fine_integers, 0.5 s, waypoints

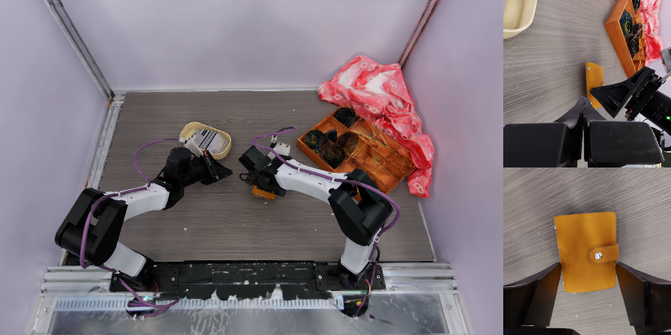R 293 -66 49, 52 -7 -85, -32 -94 -11, 78. L 319 60 95, 60 -67 -43, -16 -63 76, 0. Camera -158 -29 966, 49 1 -87, -1 -100 -2
29318,-6607,4918,-29557,5390,-8477,7781,31899,6015,9517,21048,1742,8047,0

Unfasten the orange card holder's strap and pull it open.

29308,-9089,3873,-30823,5470,-9309,3754,31952,5991,9461,21096,1723,8126,0
